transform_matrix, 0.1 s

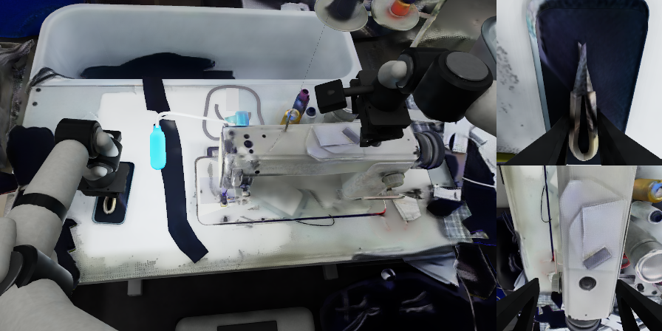R 439 -148 293, 1 0 -100, 100 -1 1, 66. L 440 342 24, -2 1 -100, -12 -99 0, 23. Camera 122 140 827, 42 -13 -90, -9 -99 10
right matrix: 0.008 1.000 0.008 0.439 1.000 -0.008 0.003 -0.148 0.003 0.008 -1.000 0.293; gripper: 0.066
left matrix: 0.992 -0.122 -0.016 0.440 -0.122 -0.993 0.005 0.342 -0.017 -0.004 -1.000 0.024; gripper: 0.023

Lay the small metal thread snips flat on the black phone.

left matrix: 0.993 -0.121 -0.009 0.442 -0.121 -0.993 -0.002 0.342 -0.008 0.003 -1.000 0.026; gripper: 0.018
